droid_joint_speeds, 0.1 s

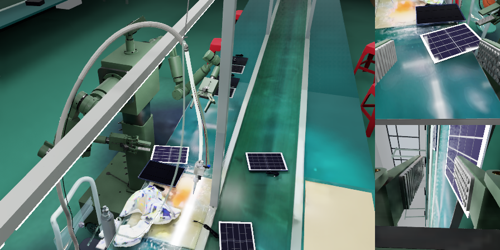R joints 66 -70 -4 85 -110 -85 18, 125 -134 54, 95 28 -15, -13 -8 -99, 34. L joints -108 -104 90 -123 -63 124 46, 331 128 187, -13 -86 -49, -99 14 0, 83. Camera 865 -1539 1277, -28 78 -56, 94 34 0

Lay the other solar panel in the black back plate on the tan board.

[0.21, -0.41, -0.17, -1.37, -0.06, -0.62, 1.04, 0.57, 0.00, 0.00, 0.00, 0.00, 0.00, 0.00, 0.00, 0.00]
